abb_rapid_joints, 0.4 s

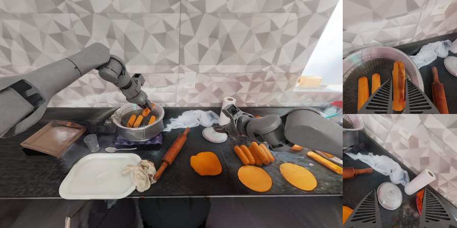R joints -30 -68 -24 -137 66 -61 -37, 626 -252 200, 86 1 -51, 33 -77 54, 118. L joints -29 40 66 -71 -97 67 21, 744 154 209, 51 -25 -82, -35 -93 6, 30. Base. Camera 51 26 620, 84 -1 -55, -1 -100 0
T_ROB_R: MoveAbsJ [-30.0,-68.1,-24.2,-137.3,66.4,-61.2,-37.1], vmax, fine, tool0;
T_ROB_R: g_MoveTo 118.0;
T_ROB_L: MoveAbsJ [-29.1,39.8,65.5,-71.4,-97.3,67.2,20.9], vmax, fine, tool0;
T_ROB_L: g_MoveTo 30.4;
Set_base [0.0,0.0,0.0];

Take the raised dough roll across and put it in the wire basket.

T_ROB_R: MoveAbsJ [-28.2,-66.6,-22.4,-133.3,74.9,-63.4,-39.7], vmax, fine, tool0;
T_ROB_R: g_MoveTo 119.5;
T_ROB_L: MoveAbsJ [-24.8,42.1,64.3,-72.7,-113.1,60.1,42.0], vmax, fine, tool0;
T_ROB_L: g_MoveTo 29.5;
Set_base [-0.3,0.0,0.0];
